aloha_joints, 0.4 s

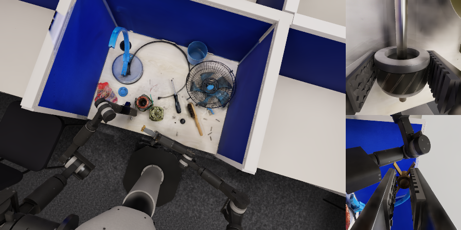R joints 126 -80 -1 69 32 46 98, 413 75 195, 19 92 35, -7 -34 94, 13. L joints 58 96 -64 -79 -26 98 -37, 482 206 28, 3 -34 -94, 7 -94 34, 44. Camera 435 -57 1228, 9 2 -100, 28 -96 0
[1.020, 1.675, -1.122, -1.374, -0.449, 1.710, -0.639, 0.55, 2.202, -1.402, -0.020, 1.204, 0.559, 0.798, 1.709, 0.16]

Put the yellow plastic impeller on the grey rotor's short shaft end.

[1.053, 1.669, -1.135, -1.425, -0.418, 1.706, -0.693, 0.41, 2.196, -1.402, -0.020, 1.206, 0.560, 0.799, 1.708, 0.00]
